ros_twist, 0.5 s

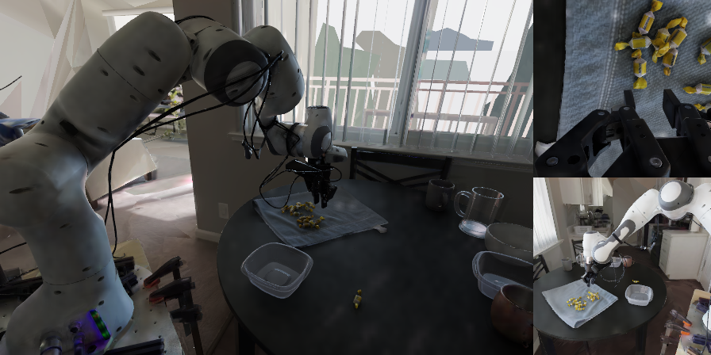R 711 101 92, 15 0 -99, -4 100 0, 34. Camera 62 -544 570, 50 77 -39, 84 -54 1

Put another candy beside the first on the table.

twist: {linear: {x: 0.006, y: 0.001, z: -0.063}, angular: {x: 0.00, y: 0.00, z: 0.00}}
gripper: {position: 0.034}
